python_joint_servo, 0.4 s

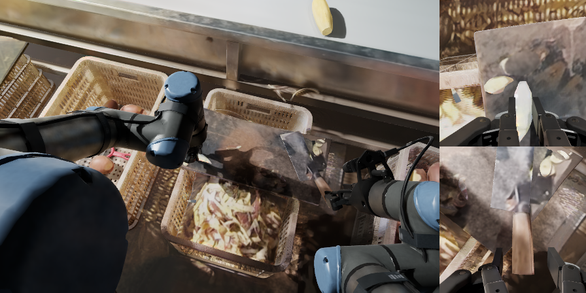R joints -70 -97 -140 -9 97 -17, 469 -210 355, 34 26 -91, 62 -79 1, 48. L joints -84 -107 -123 -40 90 -81, 487 188 298, 0 -1 -100, 100 -8 0, 19. Camera 152 -1 1053, 44 15 -88, 30 -95 -1
right.servo_j([-1.224, -1.688, -2.442, -0.164, 1.700, -0.300])
right.gripper.move(0.048)
left.servo_j([-1.473, -1.870, -2.149, -0.698, 1.571, -1.409])
left.gripper.move(0.019)

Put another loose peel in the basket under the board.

left.servo_j([-1.551, -1.764, -2.199, -0.723, 1.622, -1.237])
left.gripper.move(0.000)
